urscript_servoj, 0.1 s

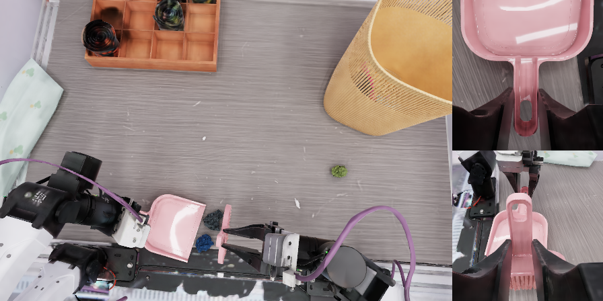R joints 56 48 14 33 -29 -1, 97 -8 191, 7 100 -1, 100 -7 1, 22. L joints -11 61 35 -66 34 93, 120 213 66, -14 -56 -82, -97 24 0, 25. Camera 161 -1 751, 18 1 -98, 7 -100 0
servoj([0.9753, 0.8328, 0.2396, 0.5745, -0.5086, -0.0231]) # right
rq_move(192) # right
servoj([-0.1880, 1.0648, 0.6171, -1.1506, 0.6016, 1.6267]) # left
rq_move(182) # left

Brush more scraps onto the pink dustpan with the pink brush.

servoj([0.9734, 0.8871, 0.1715, 0.6995, -0.5076, -0.0249]) # right
rq_move(255) # right
servoj([-0.1897, 1.0782, 0.6424, -1.1605, 0.5908, 1.6249]) # left
rq_move(255) # left
